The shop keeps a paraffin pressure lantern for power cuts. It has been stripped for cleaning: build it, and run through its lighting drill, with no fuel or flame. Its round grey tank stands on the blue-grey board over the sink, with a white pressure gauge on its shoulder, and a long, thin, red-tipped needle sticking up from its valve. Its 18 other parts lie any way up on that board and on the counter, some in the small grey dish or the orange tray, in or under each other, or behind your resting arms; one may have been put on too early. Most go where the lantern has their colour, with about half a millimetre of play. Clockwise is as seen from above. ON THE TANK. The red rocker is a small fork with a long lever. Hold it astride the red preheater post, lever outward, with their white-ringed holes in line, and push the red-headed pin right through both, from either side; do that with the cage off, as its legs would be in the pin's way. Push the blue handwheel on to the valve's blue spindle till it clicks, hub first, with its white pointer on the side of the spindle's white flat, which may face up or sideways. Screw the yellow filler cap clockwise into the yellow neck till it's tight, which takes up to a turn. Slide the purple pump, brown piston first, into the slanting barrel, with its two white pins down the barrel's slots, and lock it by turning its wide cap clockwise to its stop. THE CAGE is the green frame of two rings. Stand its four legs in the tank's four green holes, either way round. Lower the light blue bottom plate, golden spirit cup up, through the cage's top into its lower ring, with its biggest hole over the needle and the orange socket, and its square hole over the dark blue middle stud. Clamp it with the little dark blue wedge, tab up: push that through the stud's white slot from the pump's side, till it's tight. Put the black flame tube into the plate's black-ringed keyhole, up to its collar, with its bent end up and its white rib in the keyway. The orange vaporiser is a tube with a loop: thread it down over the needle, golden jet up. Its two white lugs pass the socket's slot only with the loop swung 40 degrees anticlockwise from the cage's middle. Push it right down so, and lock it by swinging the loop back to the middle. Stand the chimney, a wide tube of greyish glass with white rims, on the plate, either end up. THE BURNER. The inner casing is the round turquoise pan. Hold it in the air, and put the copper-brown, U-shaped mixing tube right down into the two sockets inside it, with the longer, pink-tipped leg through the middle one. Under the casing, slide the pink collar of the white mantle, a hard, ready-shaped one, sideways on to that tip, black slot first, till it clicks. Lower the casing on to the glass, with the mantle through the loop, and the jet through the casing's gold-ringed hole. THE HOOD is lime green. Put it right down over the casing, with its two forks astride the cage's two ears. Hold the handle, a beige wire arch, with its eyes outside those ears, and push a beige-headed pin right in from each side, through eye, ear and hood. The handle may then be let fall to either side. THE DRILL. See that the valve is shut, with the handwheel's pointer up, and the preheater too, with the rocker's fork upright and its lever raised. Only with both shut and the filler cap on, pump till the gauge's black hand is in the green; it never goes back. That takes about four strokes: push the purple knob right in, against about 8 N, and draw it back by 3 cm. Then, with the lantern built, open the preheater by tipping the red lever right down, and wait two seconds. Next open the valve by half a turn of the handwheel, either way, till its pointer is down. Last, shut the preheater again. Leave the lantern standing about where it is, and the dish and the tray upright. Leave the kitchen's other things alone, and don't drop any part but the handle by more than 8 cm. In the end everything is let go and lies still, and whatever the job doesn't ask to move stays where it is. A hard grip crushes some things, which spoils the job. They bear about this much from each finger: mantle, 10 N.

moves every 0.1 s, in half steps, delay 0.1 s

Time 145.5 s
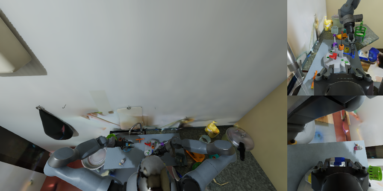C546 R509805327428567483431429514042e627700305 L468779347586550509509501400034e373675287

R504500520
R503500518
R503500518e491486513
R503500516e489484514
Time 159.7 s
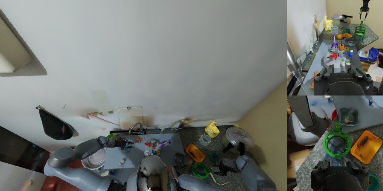C546 R635785294474597506524501597040e615652234 L468780347586550509509501400034e373675287

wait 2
R486482488500492500483
R472462475500482500483
R459480467502474499489
R453510468502472499500e488508462
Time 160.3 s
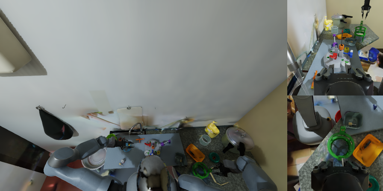C546 R632780290475597503513500599024e612650231 L468780347586550509509501400034e373675287

R457516475499480502500e500518466
R471520488501490502500
R483528493500494500500
R483528493501494502500
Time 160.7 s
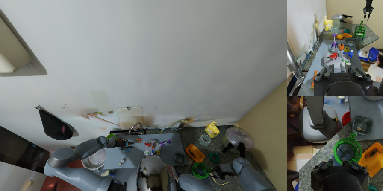C546 R626784286474597500504501600024e612652226 L468780347586550509509501400034e373675287

R486522496e511520488
R488518495500496500500e511520486
R491516497
R491512497
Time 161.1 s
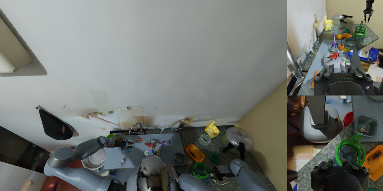C546 R624789285474597500501500600024e614655225 L468780347586550509509501400034e373675287

R493510498500498500500
R495510497
R495510497500496500500e508516491
R495510497e507516489
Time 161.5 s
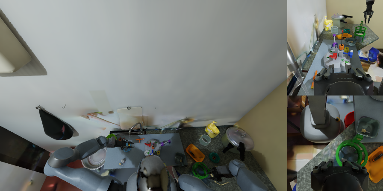C546 R623791284474597499499501600024e615657225 L468780347586550509509501400034e373675287

R494506502
R496502501
hold
hold
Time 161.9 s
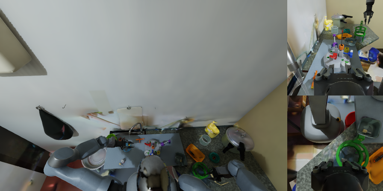C546 R622792284474597499499501600024e616659224 L468780347586550509509501400034e373675287

hold
R494518500
R490532501
R487532498
R491526498
R493522498
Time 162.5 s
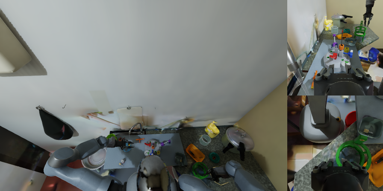C546 R621797284474597499498501600024e618660225 L468780347586550509509501400034e373675287

R494518500
R496510499
R498508499
R498508499
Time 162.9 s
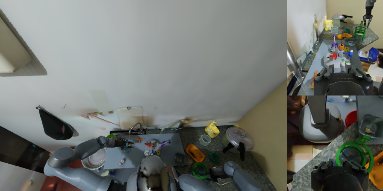C546 R620800284474597499498501600024e619662226 L468780347586550509509501400034e373675287

R496510499
R496510499
R496510499e505512494
R498508501e505510494
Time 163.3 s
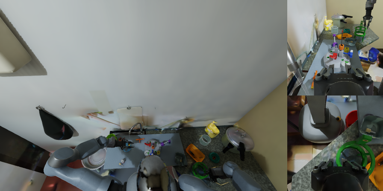C546 R619802284474597499498501600024e620663226 L468780347586550509509501400034e373675287

R498504501501500502476
R499502498501500502476
R502500499502500499486
R502500499500500500490
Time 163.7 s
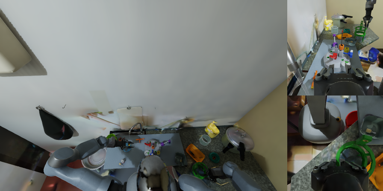C546 R619803284474596499498500600011e620664226 L468780347586550509509501400034e373675287

R502500499500500500490
R502500499500500500490
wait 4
R498472501
R496442501
R466422521
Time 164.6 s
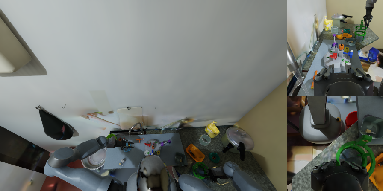C546 R619799284474596499499500600011e619662225 L468780347586550509509501400034e373675287

R439420533
R418422541500494500490
R416426540
R423444536
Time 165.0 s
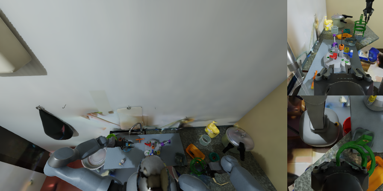C546 R608783291474597499498501600011e612656221 L468780347586550509509501400034e373675287

R433462528502496501490
R437468525
R457478517
R457480517
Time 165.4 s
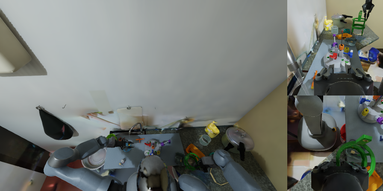C546 R595775297473596500497499600011e610654221 L468780347586550509509501400034e373675287

R444476523
R433474528501496502490
R453484518
R455484518
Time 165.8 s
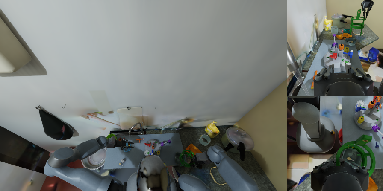C546 R585771302473596500497499600011e612655223 L468780347586550509509501400034e373675287

R444478523501498502490
R433474526
R455482516
R455482516
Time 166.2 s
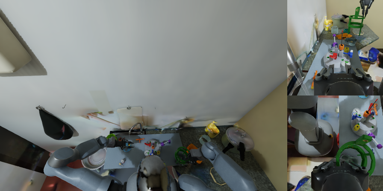C546 R575767307472596501496498600011e615656227 L468780347586550509509501400034e373675287

R444478523501498502490
R435476526
R457484515
R455482518
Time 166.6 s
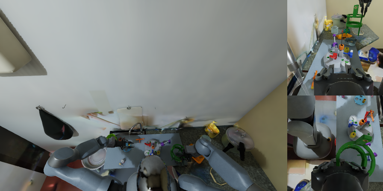C546 R565763311472596501496498600011e620658234 L468780347586550509509501400034e373675287

R444478523501498502490
R435474528
R458482519e503488543
R458482521e492476544
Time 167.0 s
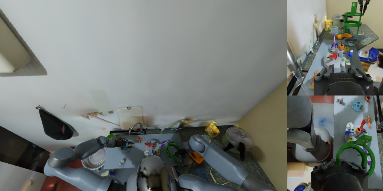C546 R553758316471596501495497600011e623658245 L468780347586550509509501400034e373675287

R447478524501498502490
R438474529
R458482519e472458538
R460484520e455444532
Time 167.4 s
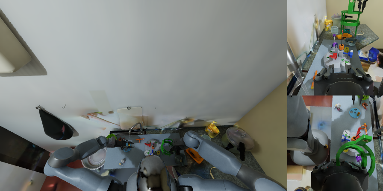C546 R544754321469595501495497600011e621654254 L468780347586550509509501400034e373675287

R449478526
R440474531502498501490
R460482520
R459490523499496498490e439448535
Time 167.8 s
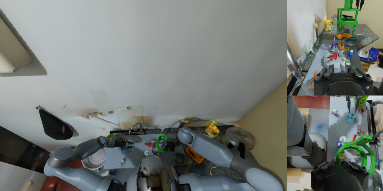C546 R534750326469595502494496600011e613644263 L468780347586550509509501400034e373675287

R447492531e418436554
R441492541499496496490
R460494527
R461506530497496497490
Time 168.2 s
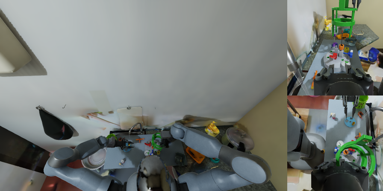C546 R523749332471596500492497600011e598635274 L468780347586550509509501400034e373675287

R452518535494496495490e423472571
R456518534494496495490e425476562
R477538520
R488560508
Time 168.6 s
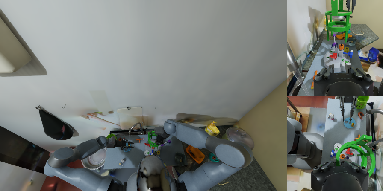C546 R517752338474596497490500600011e589632284 L468780347586550509509501400034e373675287

R496566493
R500556492
R498544494
R498526494
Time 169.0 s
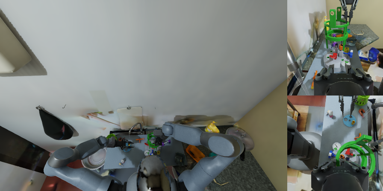C546 R516764339474596497490500600011e587634293 L468780347586550509509501400034e373675287

R498522494
R499522496
R500522494
R498518494
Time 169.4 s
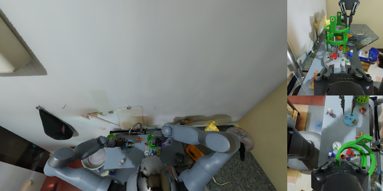C546 R516769339474596497490500600011e586635296 L468780347586550509509501400034e373675287

R499516496
R499512496
R499510496e489498505
R497510497
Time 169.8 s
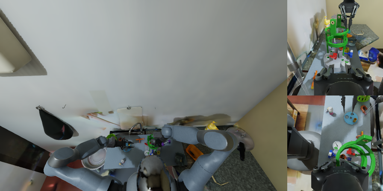C546 R516772339474596497490501599011e585636299 L468780347586550509509501400034e373675287

R499510496
R498510494
R498506494
R498502494
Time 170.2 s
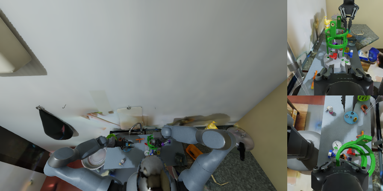C546 R516774339474596497490501600011e584636300 L468780347586550509509501400034e373675287

hold
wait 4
R498504501502500499490
R497506503
R496518501
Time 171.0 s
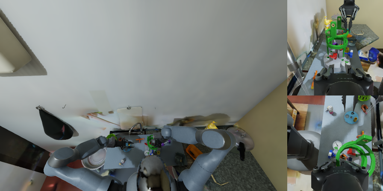C546 R515774338474596497490500599011e583637301 L468780347586550509509501400034e373675287

R498524501
R500520500
R502516499
R502516499
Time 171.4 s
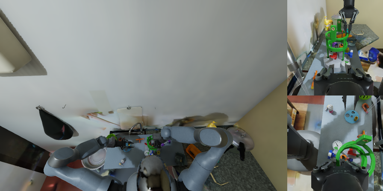C546 R515778339474596497490500599011e583638303 L468780347586550509509501400034e373675287

R500512500
R500510500
R501510502
R500510500
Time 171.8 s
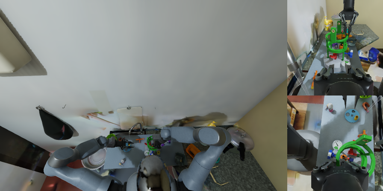C546 R515780339474596497490500599011e582639305 L468780347586550509509501400034e373675287

R500510500
R500510500
R500510500
R502506499
